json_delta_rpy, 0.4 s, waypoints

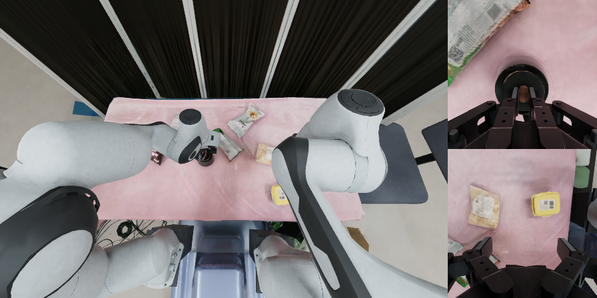R 322 -240 301, -2 -1 -100, -100 -2 2, 85. L 424 99 86, 0 0 -100, -100 5 0, 12. Camera 142 -28 851, 37 3 -93, 6 -100 -1

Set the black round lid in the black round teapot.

{"left": {"position": {"x": 2.1, "y": 0.2, "z": 1.6}, "rotation": {"roll": 0.0, "pitch": 0.1, "yaw": 0.6}, "grip": 0.00}}
